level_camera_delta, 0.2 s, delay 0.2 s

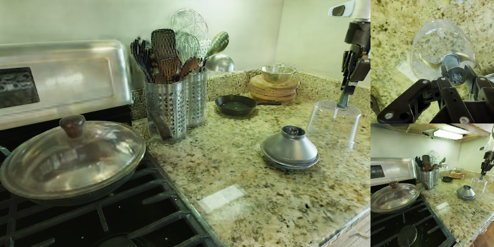R 433 202 599, 1 100 0, -30 0 -96, 28. Camera 366, -1 45 89, 100 1 0

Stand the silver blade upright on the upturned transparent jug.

R498504509500499501472
